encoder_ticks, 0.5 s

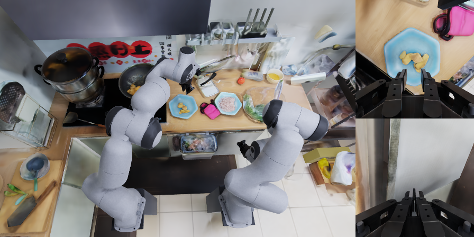R joints -28 37 -4 -151 138 128 -139, 352 -425 270, 68 17 -71, -69 -17 -70, 2. L joints -34 36 5 -79 -3 115 -23, 629 -50 559, 0 0 -100, -76 -64 0, 25. Camera -85 6 1531, 47 0 -88, -3 -100 -2
1734,2464,2000,330,3614,3506,461,2,1667,2462,2110,1146,2009,3358,1789,25

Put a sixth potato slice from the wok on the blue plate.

1734,2464,2000,330,3614,3506,461,0,1668,2469,2110,1154,2008,3356,1789,25
